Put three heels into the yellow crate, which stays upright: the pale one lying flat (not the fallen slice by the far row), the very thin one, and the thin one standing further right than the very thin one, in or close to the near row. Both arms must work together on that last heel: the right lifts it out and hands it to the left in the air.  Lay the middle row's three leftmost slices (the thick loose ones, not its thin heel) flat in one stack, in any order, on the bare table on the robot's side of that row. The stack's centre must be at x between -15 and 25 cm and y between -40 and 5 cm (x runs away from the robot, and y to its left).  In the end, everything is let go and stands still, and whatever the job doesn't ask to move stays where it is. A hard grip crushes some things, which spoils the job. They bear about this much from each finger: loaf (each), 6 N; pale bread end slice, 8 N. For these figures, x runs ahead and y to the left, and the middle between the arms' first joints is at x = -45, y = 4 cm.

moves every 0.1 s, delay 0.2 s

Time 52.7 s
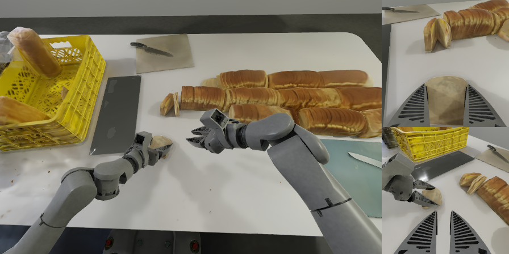C559 R494644325441571537552499585031e554583211 L460676336524571566594501465089e378618224

hold
hold
hold
hold
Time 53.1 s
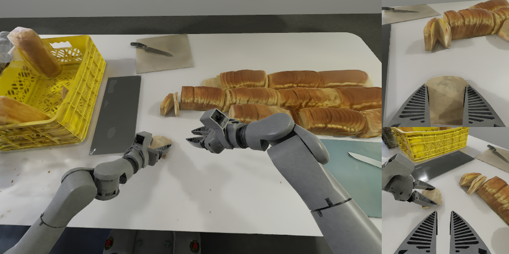C559 R494644325441571537552499585031e554583211 L460676336524571566594501465086e378618224

L500500500500500500504
hold
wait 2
L500499500500500500495
L500499500500500500495
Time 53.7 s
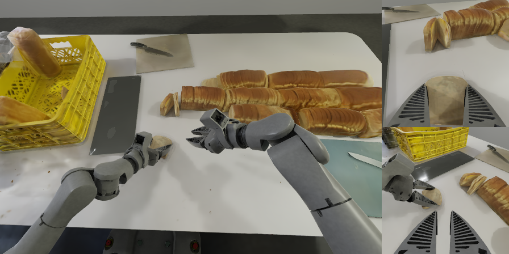C559 R494644325441571537552499585031e554583211 L460676336524571566594501465088e378618224

hold
hold
hold
hold
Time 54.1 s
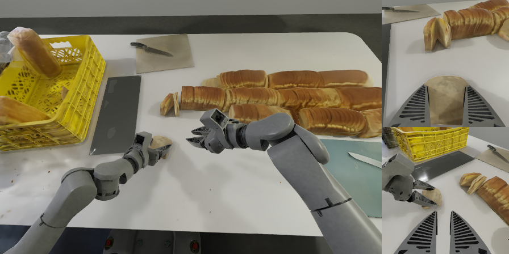C559 R494644325441571537552499585031e554583211 L460676336524571566594501465085e378618223

L496492500502498500500
L493484501505496499500
L480474507507494499500
L469467513508493499500
L466470516507493499500
L470476514506494499500
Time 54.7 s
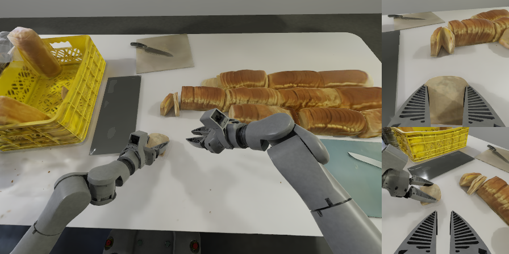C559 R494644325441571537552499585031e554583211 L453667338521565573596501471085e376619219

L464473518507494499500
L456467522507494499500
L452465524508493499500
L455466523507494499500
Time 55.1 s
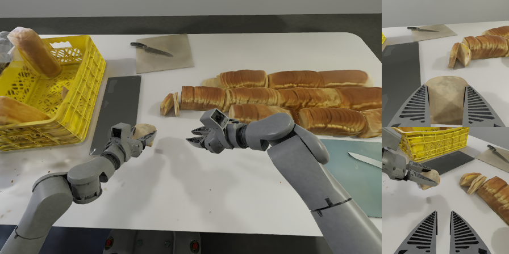C559 R494644325441571537552499585031e554583211 L438656346515558580598502480085e371620217

L456466522507495499500
L456464523506495499500
L457464523505496499500
L457464523505497499500
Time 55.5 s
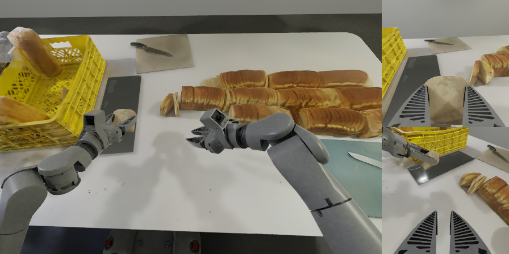C559 R494644325441571537552499585031e554583211 L420642355509550586599502489085e364619217

L457464523505497500500
L456465523504497500500
L458465523504497499500
L458465523504497499500
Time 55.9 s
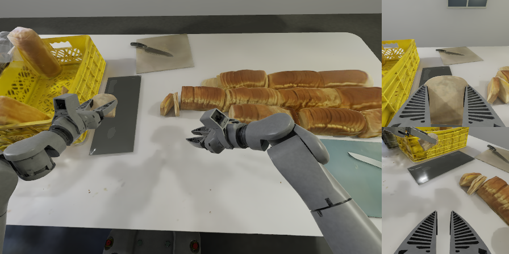C559 R494644325441571537552499585031e554583211 L402629365505545589600501494085e358616221

L468472518503498500500
L476479514502499500500
L489490507
L496496503
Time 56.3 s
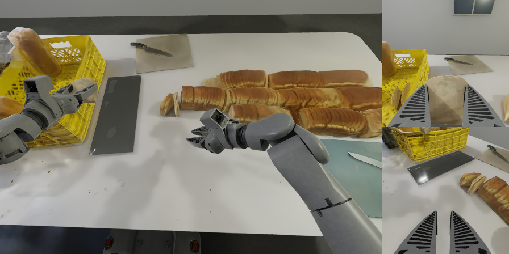C559 R494644325441571537552499585031e554583211 L388618372502541591600500497085e354613225

hold
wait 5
R492501508502507500500 L487500506500498500500
R484502516503515501500 L473500512
R477505514503517502500 L465499512500497500500
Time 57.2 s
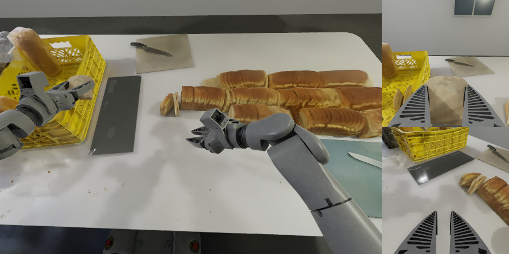C559 R494644328443571541555497583031e553585210 L386617374502541591600500498085e352612227

R477507512503518502500 L463497510500496500500
R476506513503518503500e472538495 L464497507499496500500
R475505513503517503500e464542498 L463498506498496500500
R473504514503517503500 L463499503497496500500
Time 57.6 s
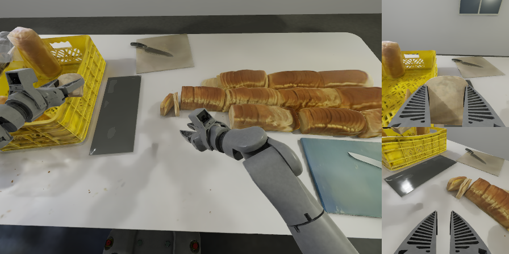C559 R487645335455567559575493566031e546595208 L371617378498542591600500503085e348610228

R474502516504518503500 L463499502497497500500e482489503
R472501516504518503500 L464499501498497500500e480488502
R472500516504517504500 L458499501498495501500
R473499517504517504500e445525504 L460503501496496500500
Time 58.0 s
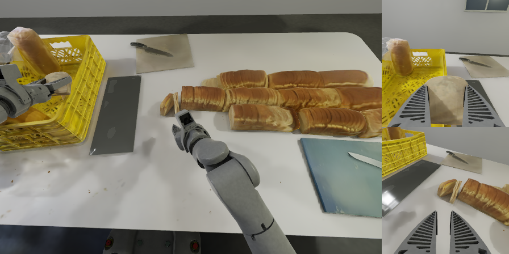C559 R479647342471563572590491543031e528610208 L357617379494546589600500507085e343606230

R475500519504518503500 L463508501494496500500
R476499517504517503500 L471514502493497500500
R478499517504515503500 L478518503493498499500e487484509
R479501517504515503500e455505504 L485526503491498499500e488483512
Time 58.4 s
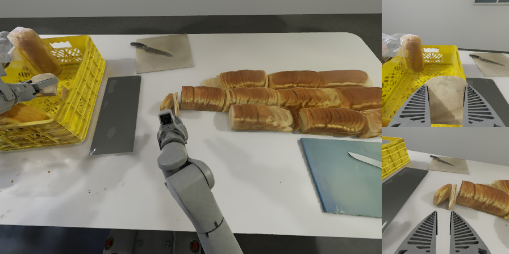C559 R471648349489558580598492519031e507619209 L343621380489553584599501512085e339602233

R479503518504517502500 L485531503490498500500
R481506519504517502500 L492533503490499499500
R479509518504515503500 L496534503489499498500
R481512516504515502500 L498535503489499498500
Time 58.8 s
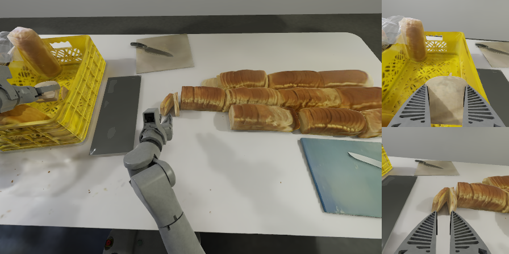C559 R464651355507554584600493496031e488620210 L339634381489564576599501513085e336596238

R482514516504515502500e447487503 L497534504490499498500e497479520
R483513515503513502500e449484505 L497531504491499499500e496479518
R478515512502512503500 L490528505493498500500
R482512513503513502500 L494529505493499499500
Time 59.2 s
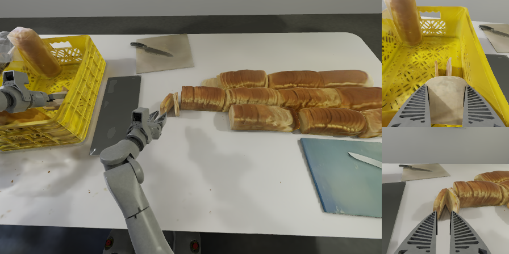C559 R458657362523550584597495476031e470616213 L339650381491576565599500513085e337589246

R483509513504512502500 L496528504493499499500
R488503509503507501500 L495513505497499500500
R492500507502504501500 L497510506499499500500
R495500506502503500500 L498514504498499500500
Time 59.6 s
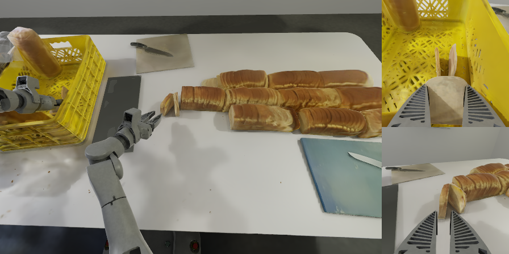C559 R453662365535548581592498462031e458610219 L339661382492582557599500514085e338583252

R497500505501503500500 L498514503e501487510
R499498504 L498505504e498489506
R500497503 L491503503500499501500
R501498502 L494505503499499501500
